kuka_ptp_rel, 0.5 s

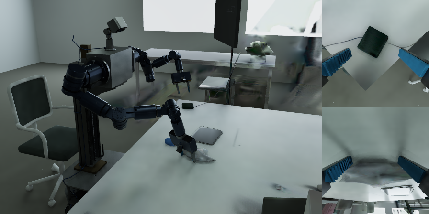R joints 156 -90 39 38 56 -73 -31, 590 -241 19, 19 30 -93, -86 52 0, 92. L joints -73 -38 53 -114 -78 97 39, 318 620 122, 31 -31 -90, -69 -73 1, 92. Camera 953 -1675 852, -32 88 -34, 94 34 0

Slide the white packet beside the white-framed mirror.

R: PTP_REL {A1 -1.72, A2 4.27, A3 0.95, A4 8.84, A5 -0.37, A6 -3.82, A7 2.83}
L: PTP_REL {A1 0.20, A2 4.99, A3 9.82, A4 -1.16, A5 6.45, A6 -0.77, A7 -5.32}
L: GRIP(57.2)
